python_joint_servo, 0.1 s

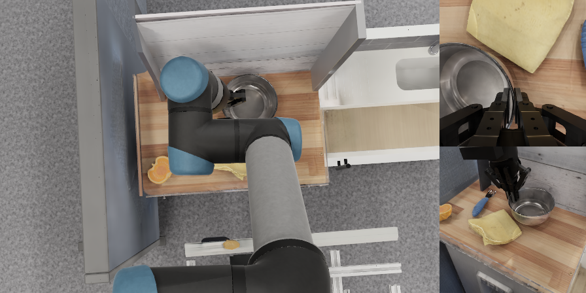R joints -183 -75 130 -146 -104 176, 442 52 45, 0 -24 -97, 0 97 -24, 5. Camera 244 72 1216, 9 -1 -100, -7 -100 0
arm.servo_j([-3.197, -1.316, 2.269, -2.542, -1.808, 3.079])
arm.gripper.move(0.005)

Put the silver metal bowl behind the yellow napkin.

arm.servo_j([-3.197, -1.307, 2.273, -2.553, -1.808, 3.079])
arm.gripper.move(0.002)
